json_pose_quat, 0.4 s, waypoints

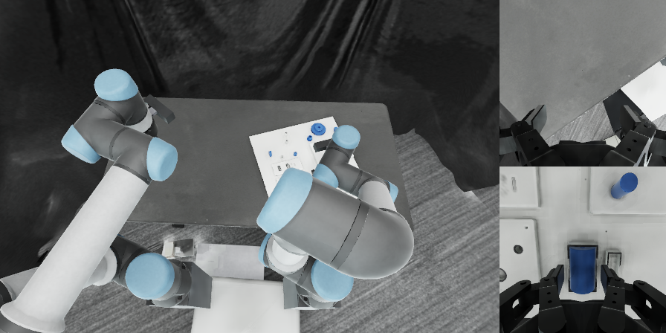R 368 -305 48, -1 0 -100, 28 -96 0, 44. L 332 252 310, 1 1 -100, -65 -76 -1, 85. Camera -92 -42 1046, 46 2 -89, 1 -100 -2
{"right": {"position": [0.368, -0.305, 0.048], "rotation": [0.002, -0.990, -0.141, 0.003], "gripper": 0.044}, "left": {"position": [0.332, 0.252, 0.310], "rotation": [0.004, -0.938, 0.346, -0.004], "gripper": 0.085}}

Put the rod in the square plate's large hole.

{"right": {"position": [0.369, -0.306, 0.064], "rotation": [0.001, -0.990, -0.141, 0.002]}}
